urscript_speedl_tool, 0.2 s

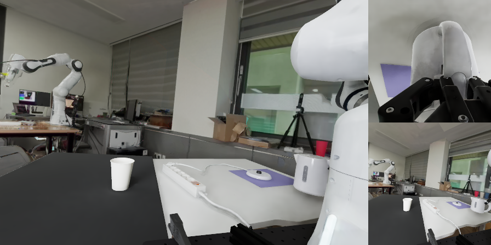R 644 161 752, -29 85 44, -85 -2 -53, 18. Camera 311, 0 4 100, 100 -10 0

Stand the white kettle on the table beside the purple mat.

speedl(in_tool([0.120, 0.013, -0.067, 0.15, -0.01, 0.27]), a=5)
rq_move(254)
